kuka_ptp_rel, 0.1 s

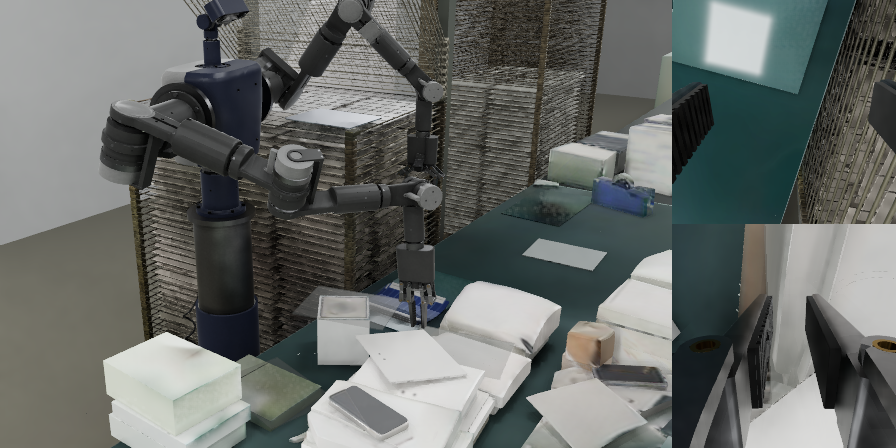R joints -19 93 18 -42 60 84 -44, 589 -110 118, 9 0 -100, 99 -7 9, 18. L joints -52 100 109 -103 151 46 121, 461 408 260, 1 -2 -100, -100 2 -1, 75. Camera 943 -1677 951, -32 88 -34, 94 34 0

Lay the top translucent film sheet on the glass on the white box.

R: PTP_REL {A1 -0.03, A2 0.03, A3 0.00, A4 0.05, A5 -0.02, A6 -0.03, A7 -0.01}
R: GRIP(19.3)
